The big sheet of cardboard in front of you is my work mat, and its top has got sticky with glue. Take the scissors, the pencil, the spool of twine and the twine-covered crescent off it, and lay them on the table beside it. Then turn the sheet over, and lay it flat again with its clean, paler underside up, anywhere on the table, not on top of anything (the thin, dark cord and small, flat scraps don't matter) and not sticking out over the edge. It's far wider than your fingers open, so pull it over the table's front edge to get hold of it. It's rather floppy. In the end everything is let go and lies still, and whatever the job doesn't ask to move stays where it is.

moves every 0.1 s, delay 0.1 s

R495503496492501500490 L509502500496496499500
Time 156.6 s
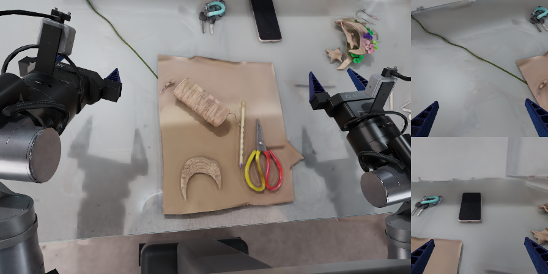C572 R602633326483527595598500518104e628624198 L469636319519559578597498478104e461621208

R490505492484503499491 L518504499492491497500
R481501489476504499478 L534504499489487495500
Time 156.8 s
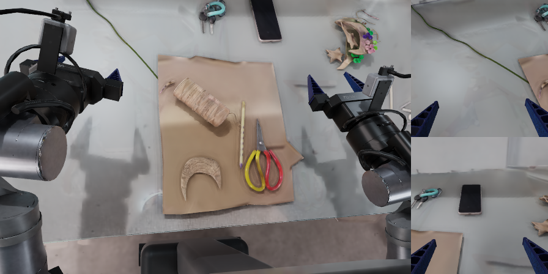C572 R601635325485536592599501516098e627625201 L470637319515563576599496484104e462622210

R475504485469505499482e491504578 L541506499485483494500
R472503483466505499473e489494596 L549505500484483493500
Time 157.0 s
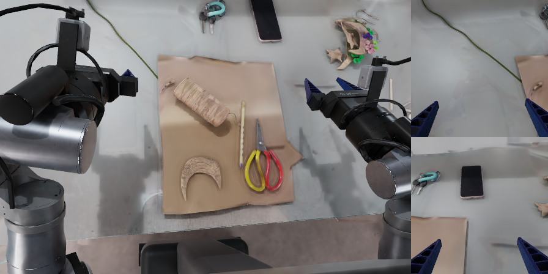C572 R597637322487553584599504512084e624627211 L477639317509570571600491497104e466623217

R472504482463505498481e512469611 L550505500483482493500
R468506479462505498474e545427620 L550507499482481493500e492476558
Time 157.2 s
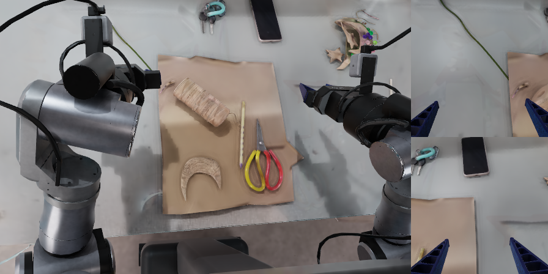C572 R591639318489572568599508507067e625624230 L486641317502578562598486513104e471623227

R474506482465505494482e540407605 L549507499482481493500e457448563
R469515472463506494479e503422580 L542511496479478495495e455428570
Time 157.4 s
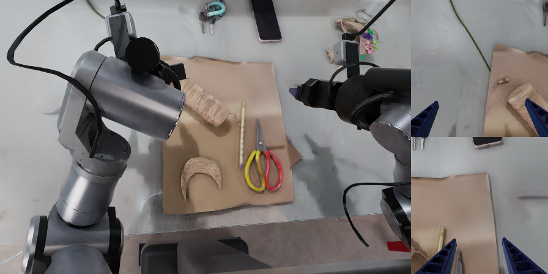C572 R583640314489587549599511503050e632611251 L497641317501585553595482526104e471619238

R463516468464507494487e470447558 L546513495477476495495e484432571
R457518469476504496492 L545513496475473496495e512442566
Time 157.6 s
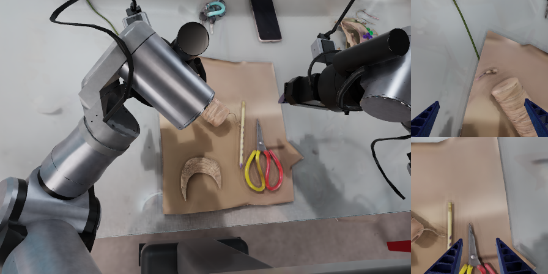C572 R576644308493597523600509496037e632598265 L506643315500591542590482540101e465608250

R453522467484503498500 L545510498476474496500e533458553
R466530474490501499500 L541508500481478496500
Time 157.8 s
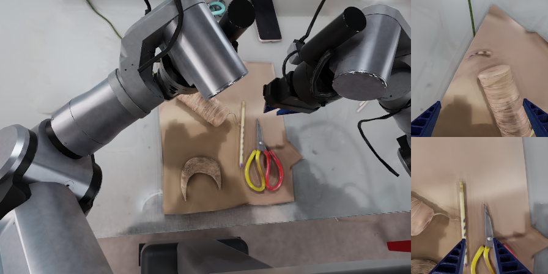C572 R566648302495599508599506492033e624595271 L516646314497597524579488560098e469598261

R482537486495501499500e490502501 L539510498482480495500
R495538494e502498501 L529513498487486496500
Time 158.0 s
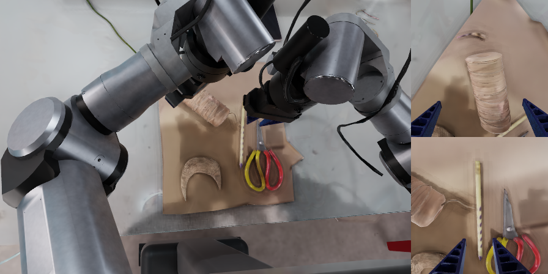C572 R559654297494600502599506491032e619597271 L525647313498599510568494573097e478595268

R501534499 L517514500492491497500
R502519501 L506510499496495499500e502493504
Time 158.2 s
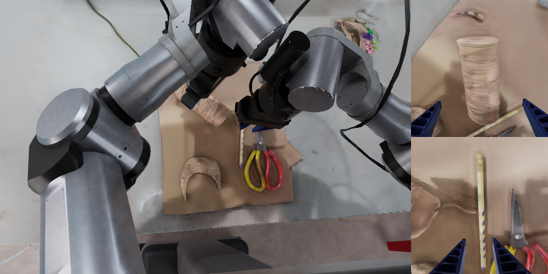C572 R558662296495600501599505490032e619597271 L531650313500600502562499579097e484593270

R501507499 L502503500e496492504
L497499502
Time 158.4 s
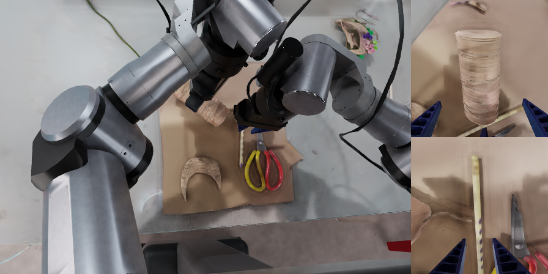C572 R559665296496600501599504490032e619598270 L532652313501600499559500580097e484593270

hold
hold
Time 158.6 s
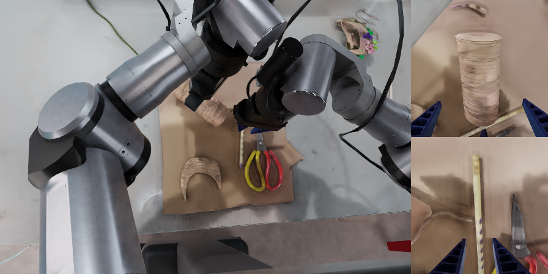C572 R559665296495600501599505490032e619598270 L532652313500600499559500580097e484592271

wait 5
R499503500501499500500 L498510501499501498500
R499506500503498500500 L497520501498501497500
R499508498503498500500 L495528499497499497493
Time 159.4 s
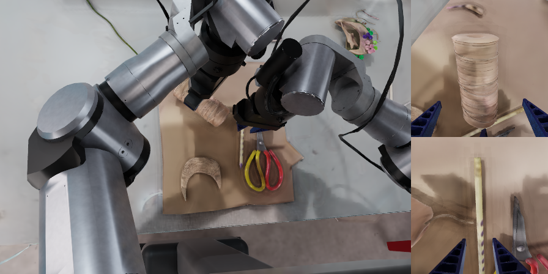C572 R559666297495600503599505491032e619598270 L532654313502600499560500580097e484592270

R500509498502499500500e505494503 L497531499498499498493e495502497
R501508499e505492504 L499529498499500499490e497501499
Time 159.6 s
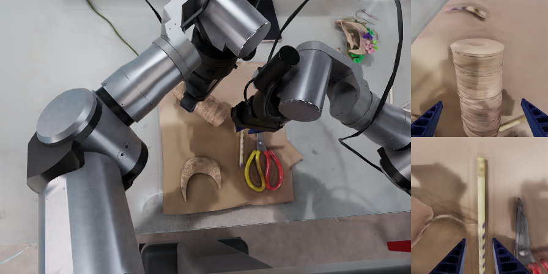C572 R558668297495600505600505492032e619598270 L531659313504600497560500580093e483594269

R502506500 L498524500500500501494
R500504499 L500513500
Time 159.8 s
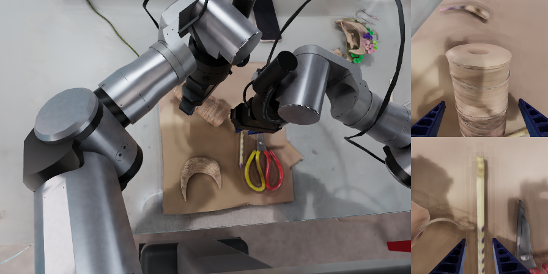C572 R558669297495600506600505492032e620597271 L531665314505600497560500580087e482594269

L500506498
hold
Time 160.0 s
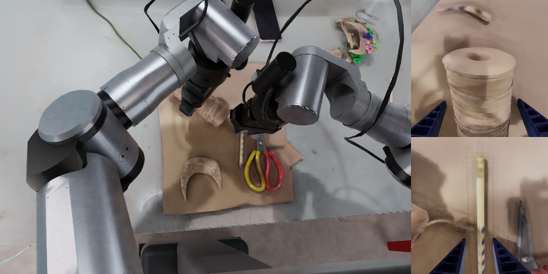C572 R558670297495600505600505492032e620597271 L531667313504600497560500580085e483595269

hold
R501502499
R501503499
R501504500
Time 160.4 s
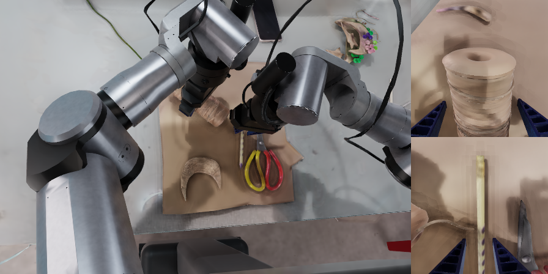C572 R558670296495600505600505492032e620597270 L531667313504600497560500580085e483595269

R500504500
R500500500
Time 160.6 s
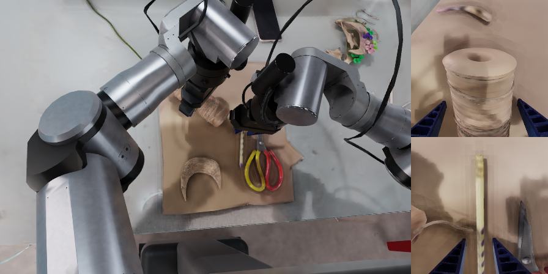C572 R558670296495600505600505492032e620597270 L531667313504600497560500580085e483595269

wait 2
R500499499
R500498499
R500498499
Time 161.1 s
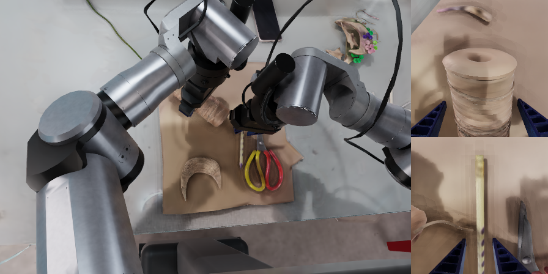C572 R558670296495600505600505492032e620597270 L531667313504600497560500580085e483595269

hold
R501499500500500500468 L500500500500500500460
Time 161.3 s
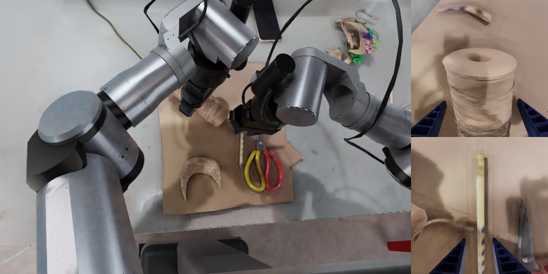C572 R558670296495600505600505492032e620597270 L531667313504600497560500580085e483595269

R501499500500500500468 L500500500500500500460
R500499500500500500482 L500500500500500500460
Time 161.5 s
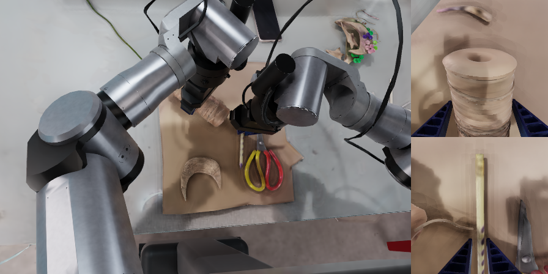C572 R558670296495600505600505492014e620597270 L531667313504600497560500580065e483595269

R500499500500500500493 L500500500500500500460
R500500500500500500493 L500500500500500500460
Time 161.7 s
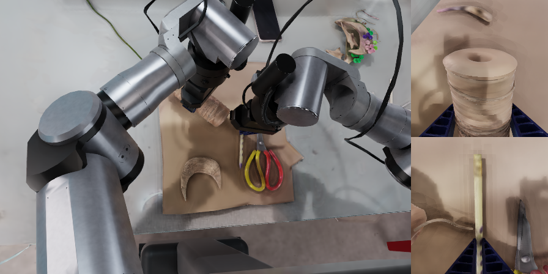C572 R559670296496600505600505492008e620597270 L531667313504600497560500580057e483595269

R500500500500500500493 L500500500500500500460
R500493500 L500493500
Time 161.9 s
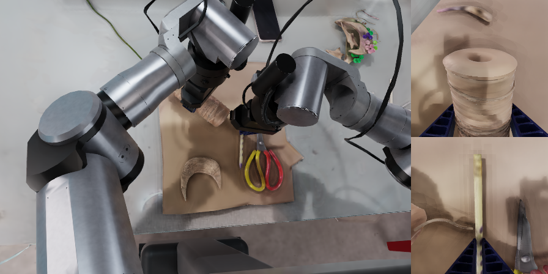C572 R559670296496600505600505492008e620597270 L531667313504600497560500580057e483595269

R500486500 L500486500
R499479501 L501477501
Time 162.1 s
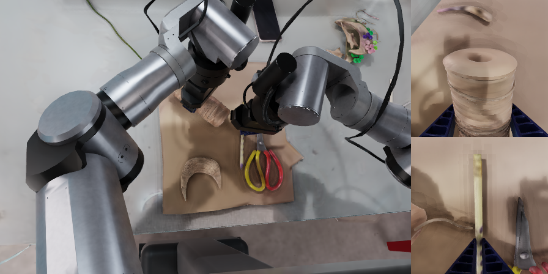C572 R559668296496600505600505492008e620597271 L530666313504600496560501580057e482595269

R500475501 L501473502
R499484501e503485508 L501482502e495487505
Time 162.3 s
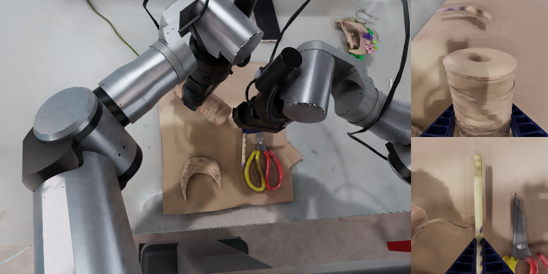C572 R559664296496600505600505492008e621595272 L531662313504600496560501580057e482593270

R499495501e502490505 L500493502e496491503
hold
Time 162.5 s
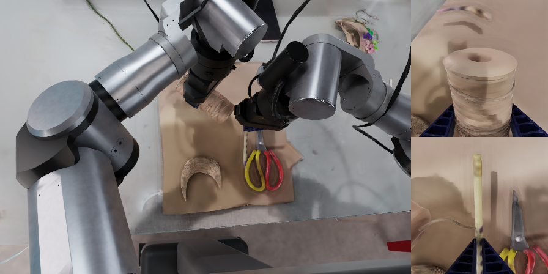C572 R558661296495600505600505492008e621592273 L531659313505600496560500580057e481591271

hold
hold
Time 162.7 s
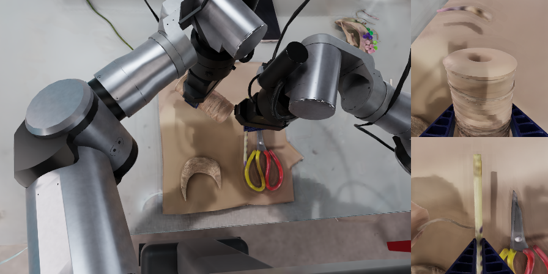C572 R558661296495600505600505492008e622592273 L531659313504600496560500580057e480590271

R510498506 L487495500500501500490
R518494511 L474492500
R531494520500500500493 L454494499500508500490
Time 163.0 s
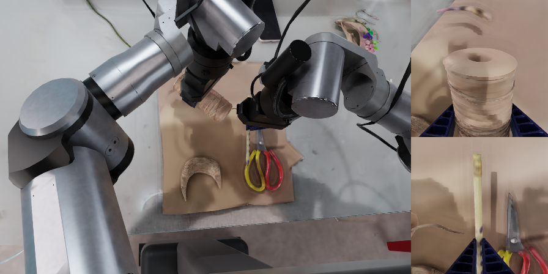C572 R561660298496600505600505493008e623591273 L527657313504600497561500579057e478590270

R539495524500498499493e526483500 L444496498500517500490
R546498529500498499493e527482498 L437499498500519500490e461483487
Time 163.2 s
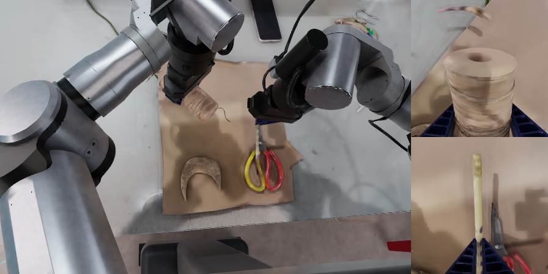C572 R568659301496600505600505494008e628589273 L517656313504600496568500573057e471588269

R546499530501498499493 L439499498500521500490e465482487
R547500530500499498493 L435500499500522501490
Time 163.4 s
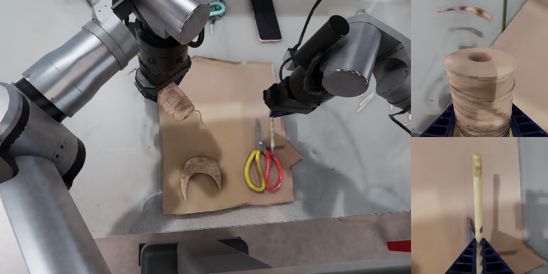C572 R577658307496600506600504497008e633585272 L504656313504600496579500562057e463585266

R547501529500498498493 L437501498499522500490
R547500530500498499493 L436501498500521501490
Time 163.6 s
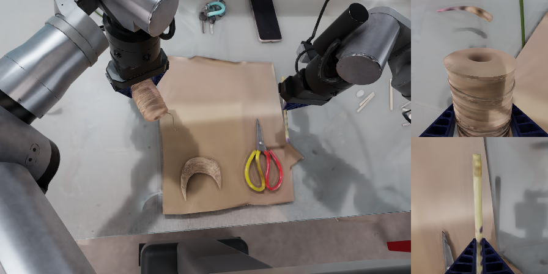C572 R587659313498600505600502499008e637583271 L491656314503600495589500546057e457582263

R547500529500498499493 L437500499500520500490
R546505529500499499493 L437502498500520500490
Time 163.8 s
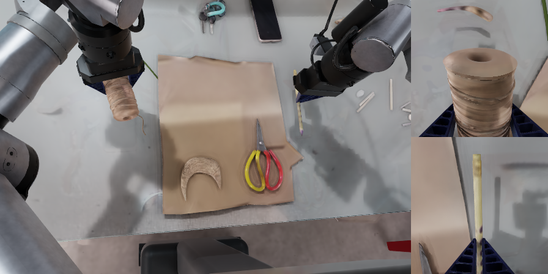C572 R597659318498600505600501502008e639581271 L478656314501600495595500531057e453580261

R545510529501499499493 L436504498500520500490
R529523518 L454520498499514500490
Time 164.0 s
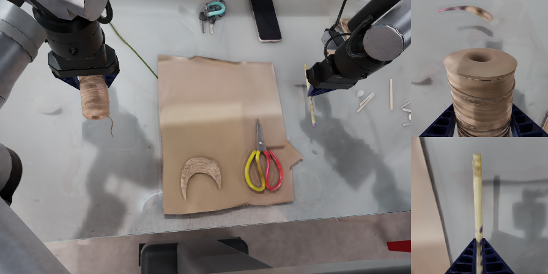C572 R607660324499600506600501504008e640581270 L465656314501600495599500514057e450579259

R513534507 L472535498499507500490
R502532499 L490535496499503500490
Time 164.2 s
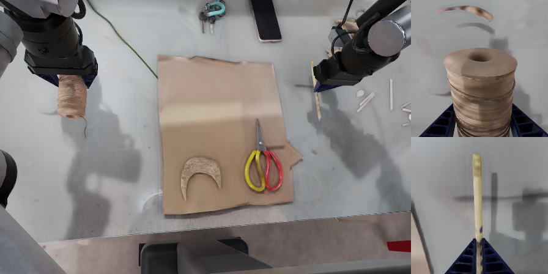C572 R612665327499600507600501503008e640582270 L456661315500600495600500505057e450579258

R503522499 L495526497
R501511500500500499519 L500514500500500500525
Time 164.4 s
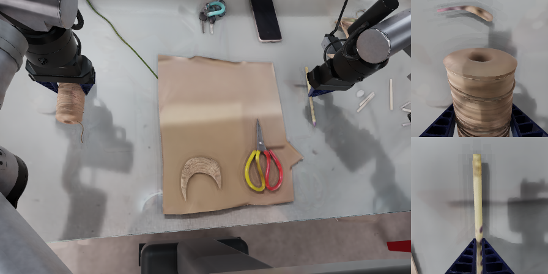C572 R612671327499600506600501503008e638584270 L454667314500600495600500504057e451582259

R501506499499499499519 L500507499500500500525
R500502500500500500514 L499502499500500500520
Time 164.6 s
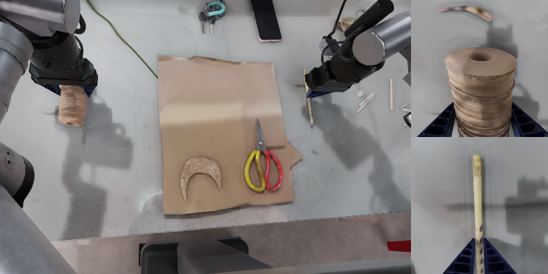C572 R612673327500600506600500504018e637585270 L454670314500600495600500504069e452583259

L499501498
hold
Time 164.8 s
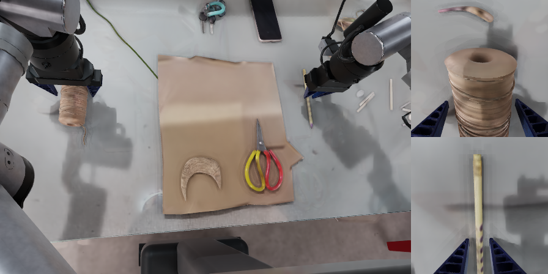C572 R612673327500600506600500504025e637585270 L454670314500600495600500504080e452583259

hold
hold
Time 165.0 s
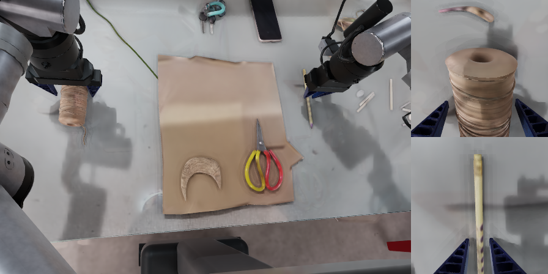C572 R612673327500600506600500504025e637585270 L454670314500600495600500504080e452583259

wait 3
R501490500 L500485500
R501480500 L500470500
R494467494 L514458496501492501500
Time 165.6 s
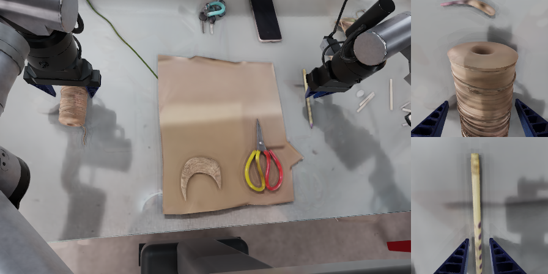C572 R613671327500600506600500503025e638584270 L454667313500600494600500504080e451582258

R488461486 L530455489501485501500
R479473472499498501505 L548473480501479501496
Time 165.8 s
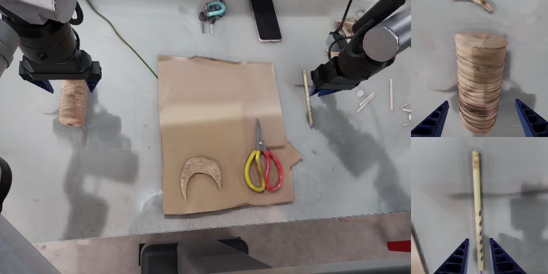C572 R611664325500600506600500502025e641582269 L457658312500600494599501514080e447578256

R472489460498498502505 L558492474501472501500
R469499453498498502506 L564501468500470500494
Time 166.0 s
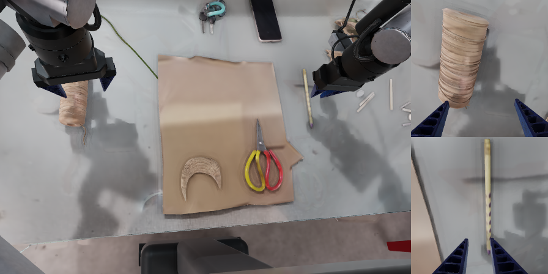C572 R607659319499600506600500502028e644580268 L467653307500600495594502533078e445577254

R471500454 L562500469500469501500
R471500454499498501506 L562500469500469501495
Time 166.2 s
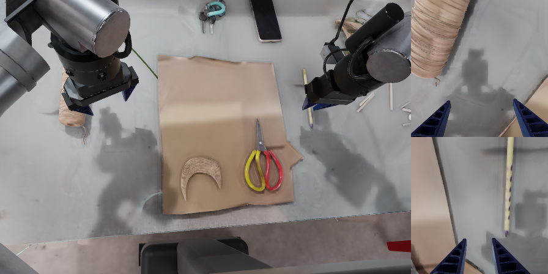C572 R600659310498600505600502502032e646581266 L480653301500600495583502555074e444579252

R471500453498498501505 L565500469500469501500
R471500453498498500506 L564500468501470501495
